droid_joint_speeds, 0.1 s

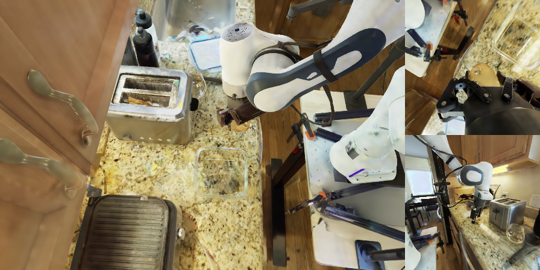R joints -14 -6 7 -145 6 131 47, 407 -32 98, -15 8 -99, 84 53 -9, 80. Camera 494 400 828, 4 -46 -89, -100 -9 0

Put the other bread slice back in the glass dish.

[-0.03, -0.11, 0.46, -0.09, -0.59, 0.24, 1.39, 0.08]
